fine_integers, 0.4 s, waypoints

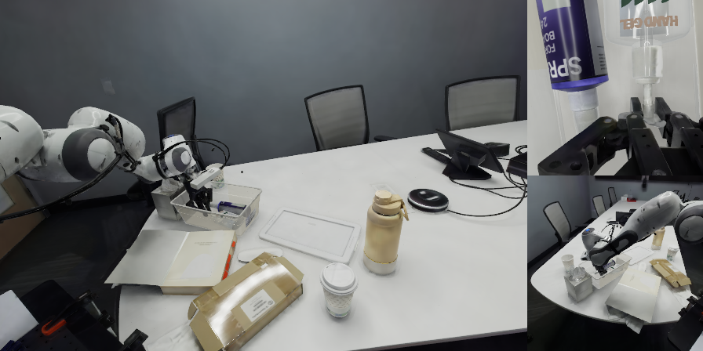R 711 213 32, 2 -22 -97, -100 2 -2, 18. Camera 118 -520 653, 72 51 -47, 52 -85 -12
71136,21332,3176,20908,-21300,2586,1808

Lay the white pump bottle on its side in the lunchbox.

70878,22169,3153,21240,-20915,2601,17
